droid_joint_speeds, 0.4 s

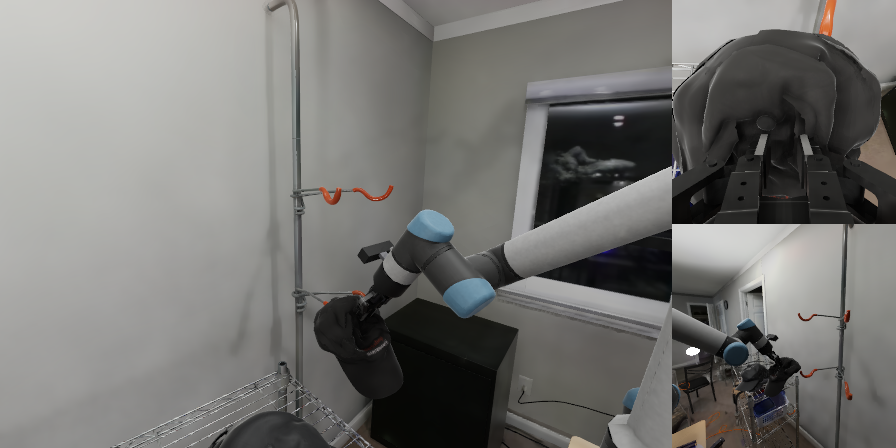R joints -187 -95 131 -161 -89 -4, 519 71 230, 58 -6 -81, -6 -100 3, 19. Camera 59 636 576, 70 -69 -18, -70 -71 1

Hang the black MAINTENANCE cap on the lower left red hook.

[-0.02, 0.19, 0.19, -0.63, 0.01, 0.03, 1.00]
